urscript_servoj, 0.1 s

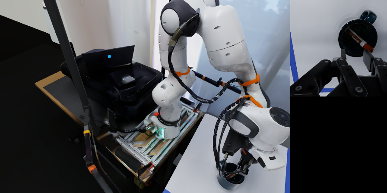R joints -2 -12 -4 -158 -1 148 -12, -388 37 151, -1 -1 -100, 11 -99 1, 36. Camera -289 545 878, 47 -55 -69, -76 -65 0
servoj([-0.0419, -0.2013, -0.0628, -2.7606, -0.0121, 2.5845, -0.2046])
rq_move(153)

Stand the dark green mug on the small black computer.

servoj([-0.0562, -0.0857, -0.0800, -2.7083, -0.0293, 2.6357, -0.2371])
rq_move(156)
